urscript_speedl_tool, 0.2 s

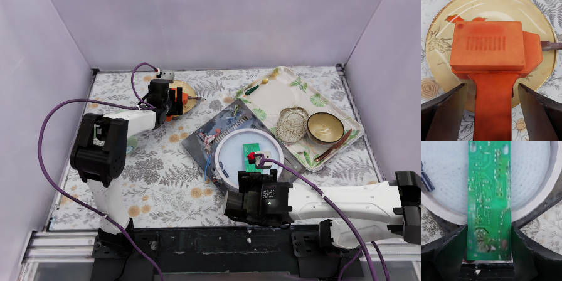R 120 737 276, 5 64 77, 100 -8 0, 54. L -179 780 632, 3 57 82, 100 4 -7, 65. Camera 847, -2 86 51, 100 2 0

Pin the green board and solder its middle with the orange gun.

speedl(in_tool([0.000, 0.000, 0.000, 0.00, 0.00, 0.00]), a=5) # right
rq_move(135) # right
speedl(in_tool([-0.009, 0.001, 0.002, 0.01, -0.03, 0.00]), a=5) # left
rq_move(181) # left
